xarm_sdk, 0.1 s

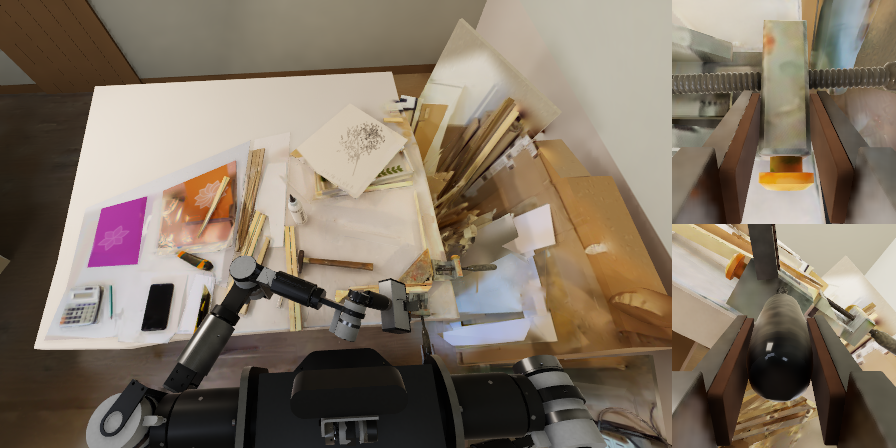R 132 -257 39, 100 -1 -3, 1 -83 56, 21. L 241 -235 49, -2 -65 -76, -100 4 0, 19. Camera 61 6 1038, 46 -1 -89, -5 -100 -2
right.set_servo_cartesian([131.5, -256.9, 39.5, 93.6, -56.2, 86.6])
right.set_gripper_position(241)
left.set_servo_cartesian([240.5, -234.9, 49.0, 180.0, -40.5, -92.0])
left.set_gripper_position(224)

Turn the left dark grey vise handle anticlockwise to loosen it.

right.set_servo_cartesian([131.4, -258.3, 37.9, 93.3, -51.0, 86.9])
right.set_gripper_position(479)
left.set_servo_cartesian([240.4, -234.8, 48.9, 179.8, -40.4, -91.7])
left.set_gripper_position(80)
